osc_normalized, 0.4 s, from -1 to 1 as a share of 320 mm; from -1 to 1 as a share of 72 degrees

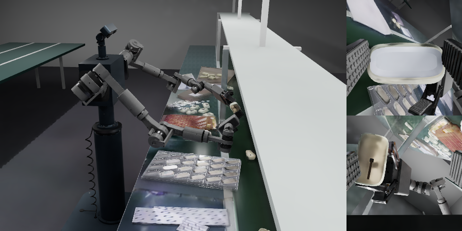R 623 -69 202, 7 98 -16, -77 -5 -63, 81. L 661 17 247, 55 -83 -13, -46 -43 78, 67. Camera 504 -1776 834, -9 93 -34, 99 10 0

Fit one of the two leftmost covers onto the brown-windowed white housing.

[0.075, 0.082, 0.081, 0.147, 0.157, -0.060, -1.00, 0.000, 0.000, 0.000, 0.000, 0.000, 0.000, -0.57]
